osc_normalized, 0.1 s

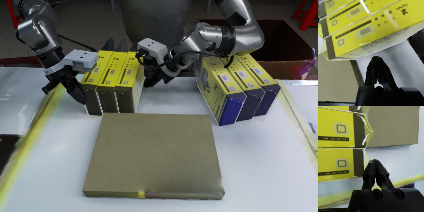R 249 -165 80, 20 41 -89, 98 -8 18, 0. L 164 -17 64, -15 -61 -78, -89 42 -16, 0. Camera 603 29 433, -69 -2 -72, -3 100 0

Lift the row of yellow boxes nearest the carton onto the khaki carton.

[-0.002, -0.038, 0.000, 0.036, -0.041, 0.011, 1.00, 0.000, 0.000, 0.000, 0.004, 0.002, 0.003, 1.00]
